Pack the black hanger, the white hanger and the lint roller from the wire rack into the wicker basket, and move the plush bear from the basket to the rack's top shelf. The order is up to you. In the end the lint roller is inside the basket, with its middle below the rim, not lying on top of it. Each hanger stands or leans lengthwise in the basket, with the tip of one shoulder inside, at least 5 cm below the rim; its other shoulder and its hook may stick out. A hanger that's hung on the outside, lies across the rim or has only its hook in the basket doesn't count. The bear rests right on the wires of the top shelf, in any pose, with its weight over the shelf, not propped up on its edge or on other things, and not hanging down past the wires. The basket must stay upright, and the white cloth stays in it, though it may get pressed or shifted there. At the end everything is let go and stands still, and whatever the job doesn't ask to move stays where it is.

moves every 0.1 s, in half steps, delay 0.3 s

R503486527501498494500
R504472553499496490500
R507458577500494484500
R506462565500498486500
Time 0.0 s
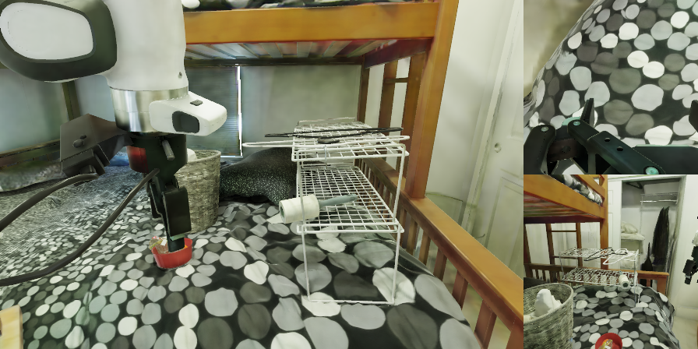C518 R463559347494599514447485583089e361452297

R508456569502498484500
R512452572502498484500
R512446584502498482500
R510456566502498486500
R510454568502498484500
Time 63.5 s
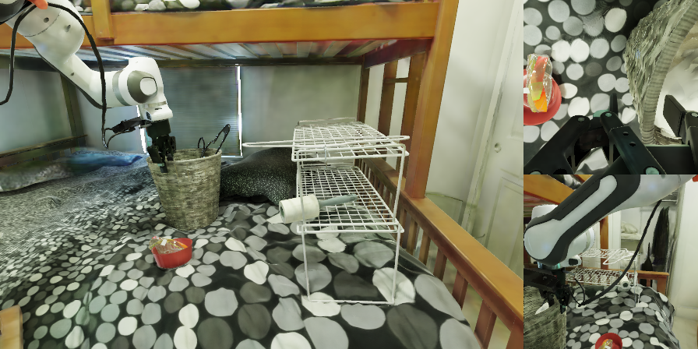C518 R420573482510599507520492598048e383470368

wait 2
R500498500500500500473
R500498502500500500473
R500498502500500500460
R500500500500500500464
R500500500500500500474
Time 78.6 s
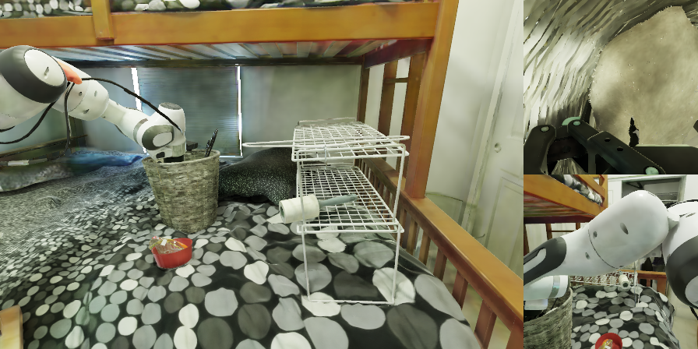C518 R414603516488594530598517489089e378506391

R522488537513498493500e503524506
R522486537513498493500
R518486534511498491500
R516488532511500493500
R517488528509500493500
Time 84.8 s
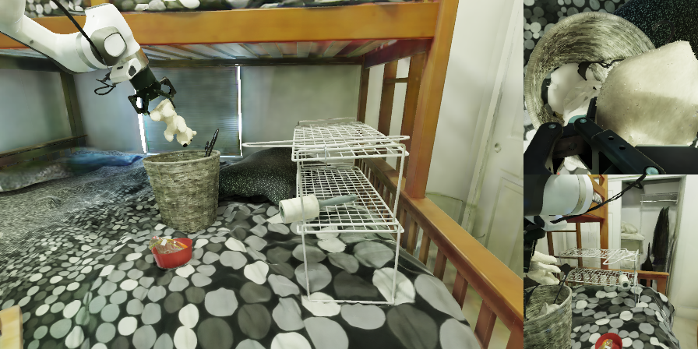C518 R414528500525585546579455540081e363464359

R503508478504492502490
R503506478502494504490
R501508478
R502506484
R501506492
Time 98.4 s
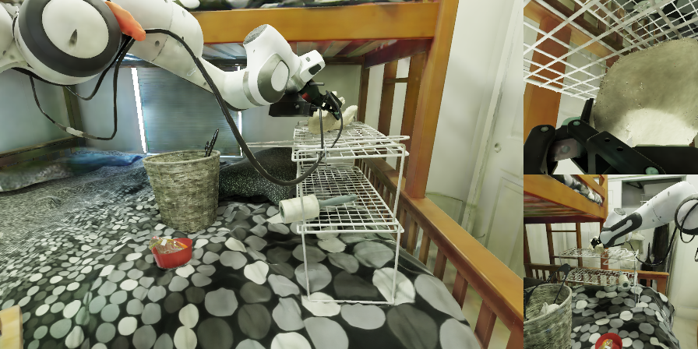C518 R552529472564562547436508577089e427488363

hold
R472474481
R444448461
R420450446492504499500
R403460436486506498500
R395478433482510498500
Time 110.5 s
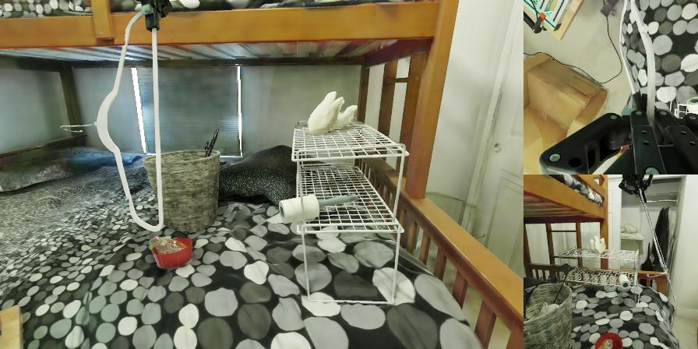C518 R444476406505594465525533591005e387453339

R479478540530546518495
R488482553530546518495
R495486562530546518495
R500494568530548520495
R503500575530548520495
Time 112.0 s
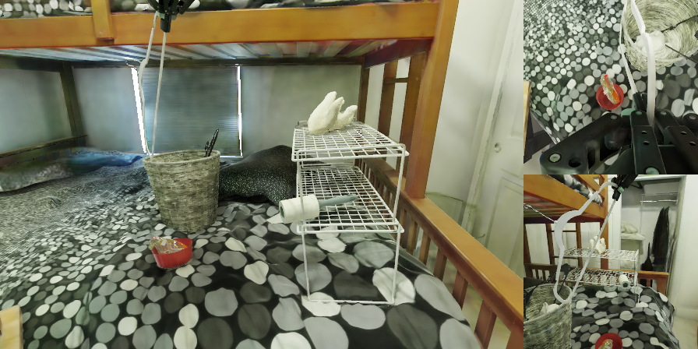C518 R444474434469588535575500566005e392451323

R497520528503516508495
R497520526503516508495
R497520526503514508495
R499518526501514508495
R497516522499512508495
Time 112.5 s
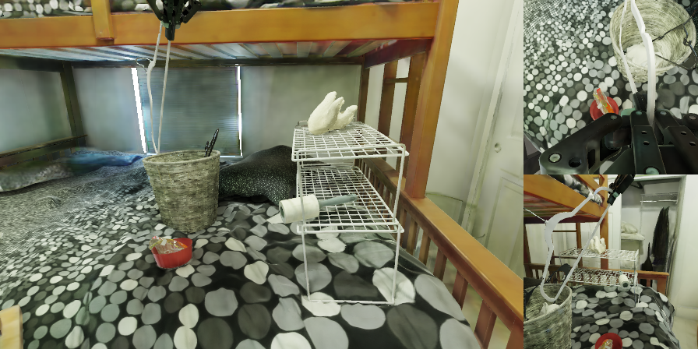C518 R444477438469585542579499561005e392450320

R496512518497512506495
R498510514497510506495
R497508512498510504495
R499508512498508504495
R499508512498508504495
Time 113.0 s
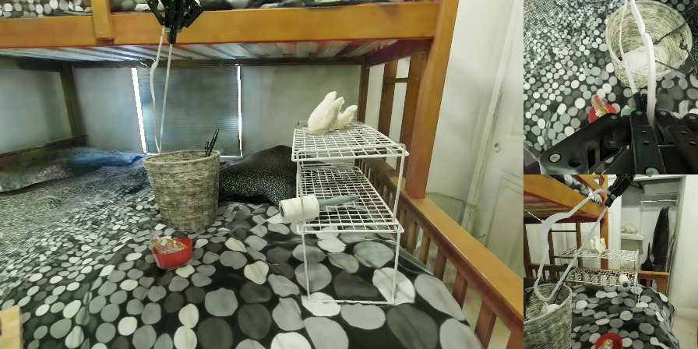C518 R444478439469584545581499559005e392450320

R499508510496508503495
R501506508498506502495
R503504506
R503504504
R504502502
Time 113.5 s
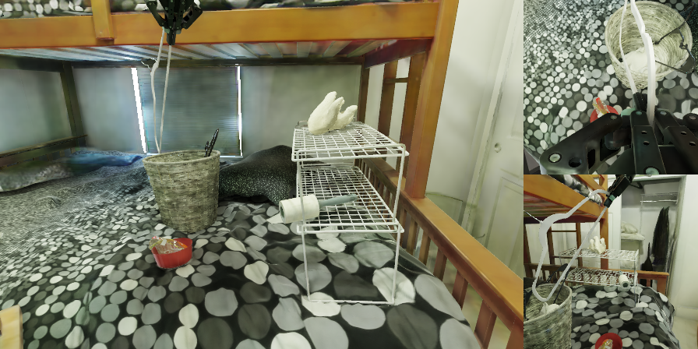C518 R443479440468584545583501556005e392450319

R504502500
hold
hold
hold
hold
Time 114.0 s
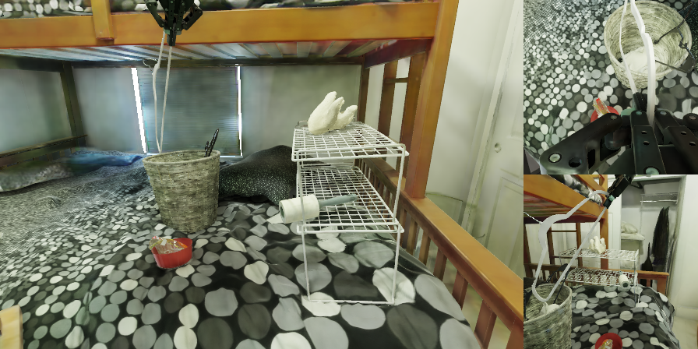C518 R444479441469584545583501555005e391450320

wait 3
R507518523507508505495
R513536546513516508495
R515552556517522510495
R513570556516526514495
R510578552518528518495
R507572541516526518495
R505578523508520517495
R503584508502516516495
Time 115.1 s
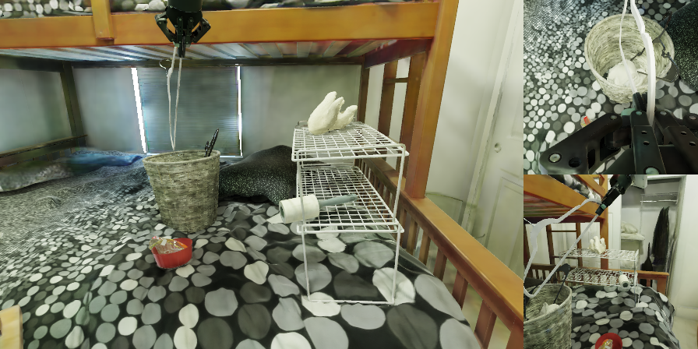C518 R448487452472577558590500544005e391450321

R502584502498512516495
R504590502496510516495
R506592503496510516495
R507588505496508514495
R507590507495508511495
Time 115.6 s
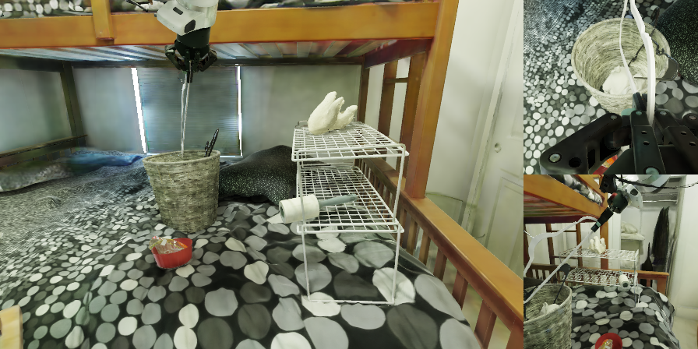C518 R450503455471572563594510532005e391450323

R507592511493508511495
R505576511493506509495
R496568532485508506495
R490560551477508503495
R488542551478508501495
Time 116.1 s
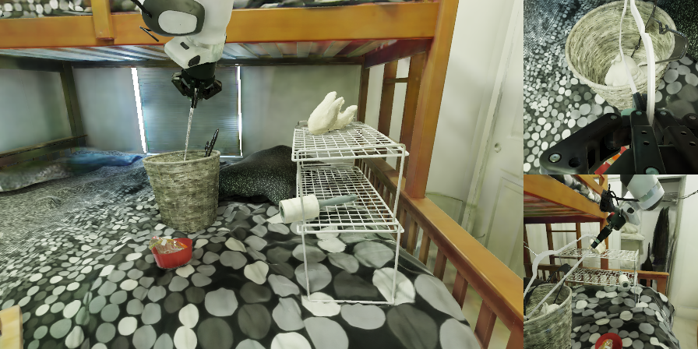C518 R452520456469573561595520524005e391452330

R485538561476508501495
R485536557474508501495
R488534551474508501495
R490526537478504499495
R490520529480502500495
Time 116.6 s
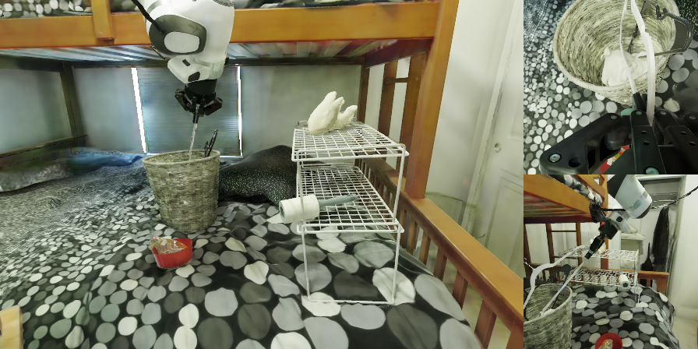C518 R450530465470578555596525515005e391455341

R489514521482502500495
R488510515482502500495
R488508513482500498495
R487508510484500498495
R487508509484500498495
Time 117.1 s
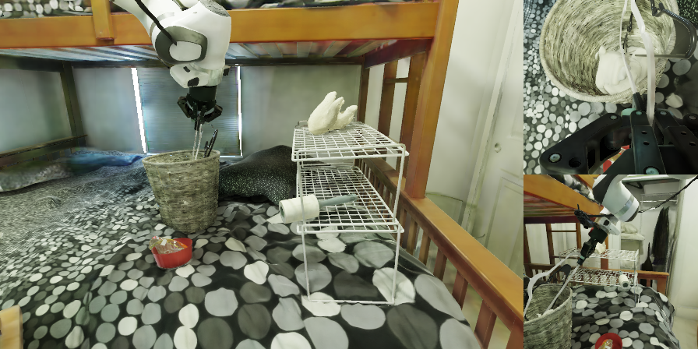C518 R449536471473582550596527508005e390458350

R487508507484500498495
R487510505484498498495
R488512503486498498495
R488512501488496499495
R488512497488496499495
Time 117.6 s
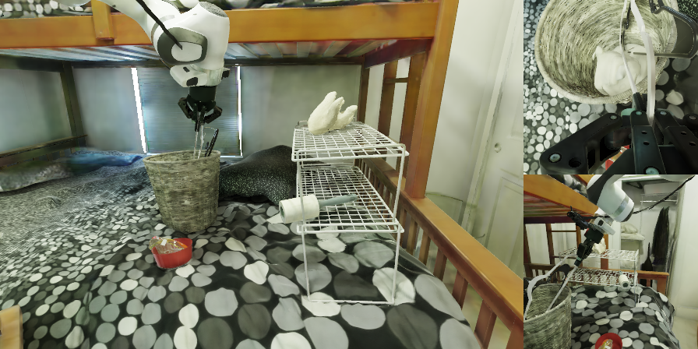C518 R449536474474584547596527504005e390460353

R489512495488496499495
R489512495488496499495
R489514495488496499495
R488512497490496499495
R490512497492496499495
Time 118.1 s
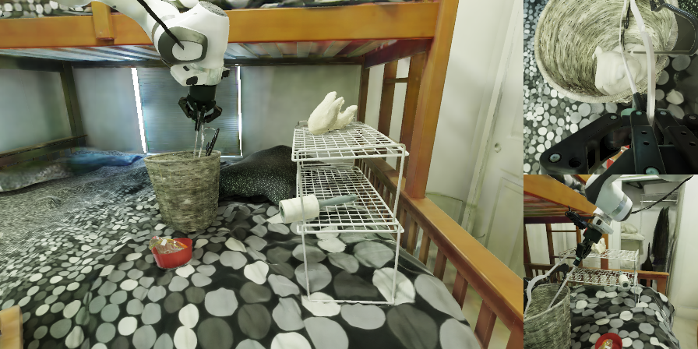C518 R449537474474585545596527503005e390460354

R490512497492496499495
R491512495494496499495
R491512495494496499495
R496504498494496499540
R502498498494496499540
R502498498494496499537
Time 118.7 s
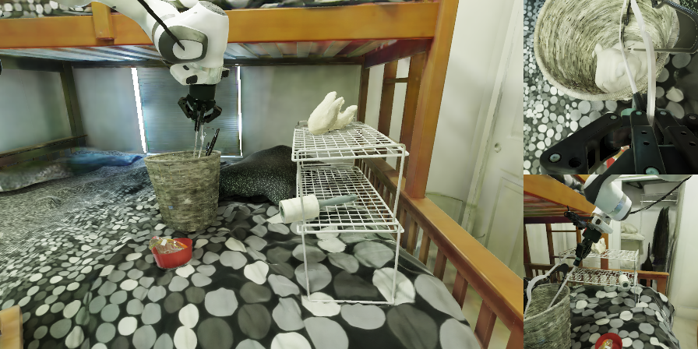C518 R449537474474586545596527503005e390461355

R502492498494498499529
R502490496496498500520
R500488496496498500512
R501488494
R501488494
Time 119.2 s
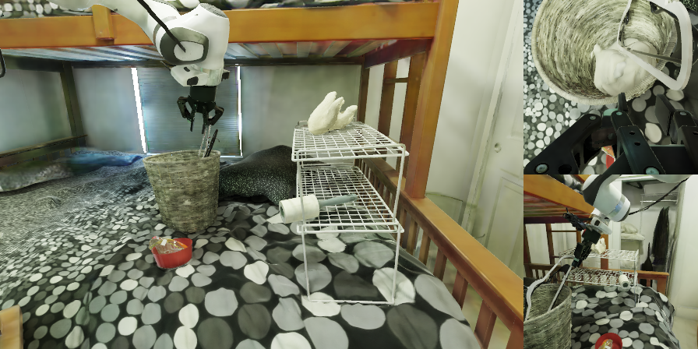C518 R449538475474586543596527503042e390462356

R503490494
R502492496
R500498498
hold
hold
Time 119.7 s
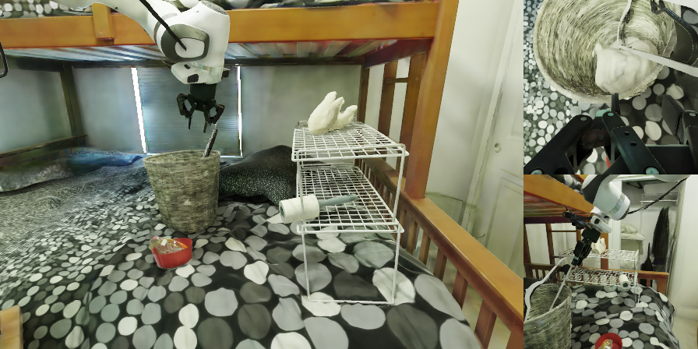C518 R449536474474587542596527504045e390462356

hold
hold
hold
hold
hold
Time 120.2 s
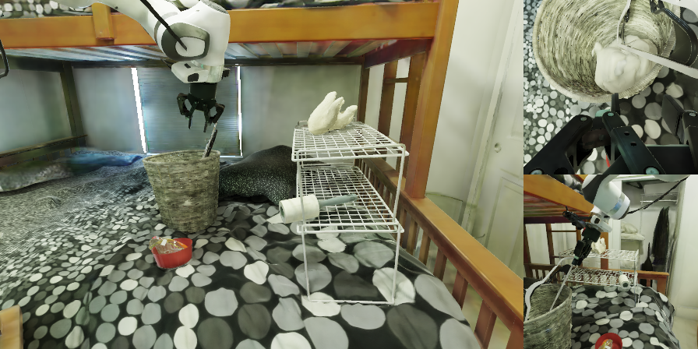C518 R449536474474587541596527504045e390462356

R505486472
R510472447500498498500
R512464431500496500500
R508456414496486498500
R504456402492478497500
R498466417492478497500
R502472418491468493507
R506476414485460490507
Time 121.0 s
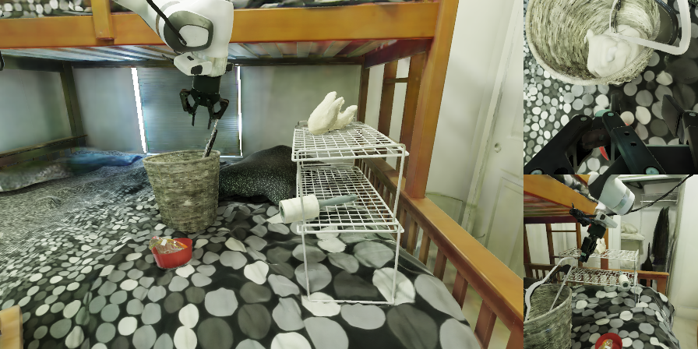C518 R454532465476590536597523506045e391460352

R514480413481454488509
R522480418480452485500
R527484427480450483507
R530490433480448483500
R533500442478448483508
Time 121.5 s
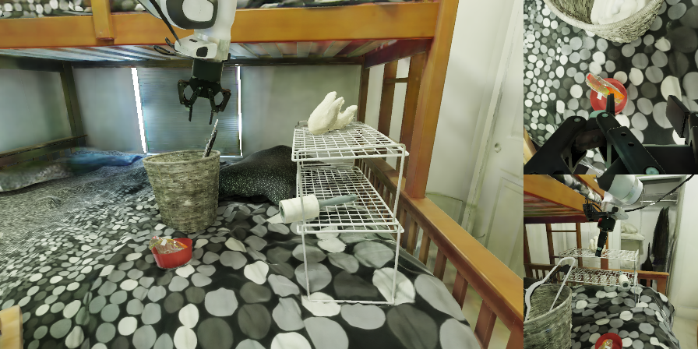C518 R457528448476595519595519524056e392458348

R536508448476448483500
R539518456476448483507
R541522463476446483500
R542528469476446483508
R540530472474446485500
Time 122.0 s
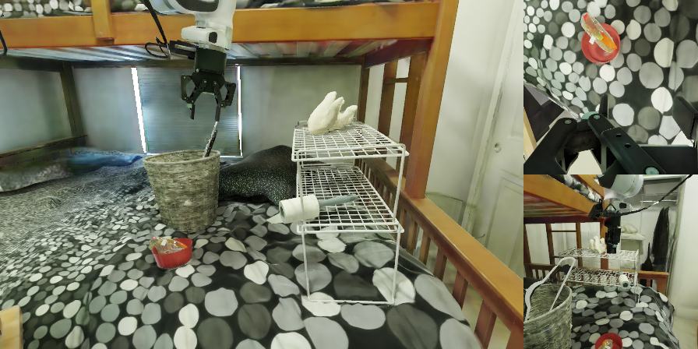C518 R463527435486599498587514548064e392458349

R539534476474446485507
R539536480474446485500
R538542484476446485505
R539546491476446485500
R541554495478444485500
